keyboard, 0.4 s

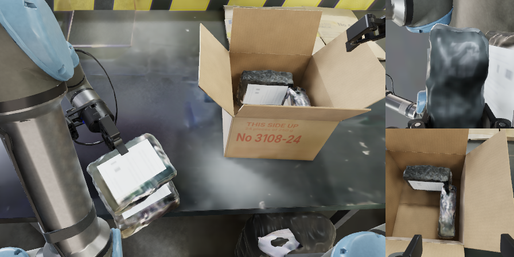R 384 339 515, -1 88 48, 100 -2 4, 87. L -161 609 408, 60 21 -77, -13 98 16, 55. Camera 761, 2 77 64, 100 -3 0

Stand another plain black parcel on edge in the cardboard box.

L> a1 r16 w29 i11 e7 l1 x40
